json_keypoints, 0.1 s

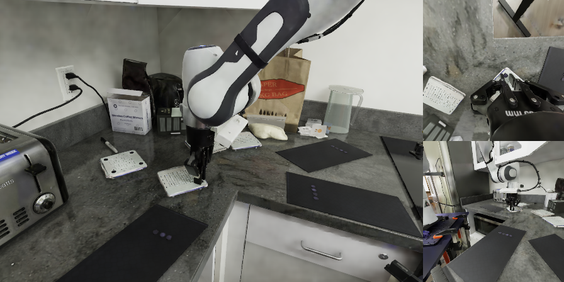R 592 189 35, 0 0 -100, -74 67 0, 21. Camera 42 357 447, 84 -30 -46, -33 -95 3
{"arm": {"points": [591.7, 189.1, 154.9, 607.1, 174.7, 35.0, 576.8, 202.4, 34.8]}}

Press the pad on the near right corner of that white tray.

{"arm": {"points": [592.0, 189.7, 167.9, 607.0, 175.5, 47.9, 577.0, 203.2, 47.8]}}
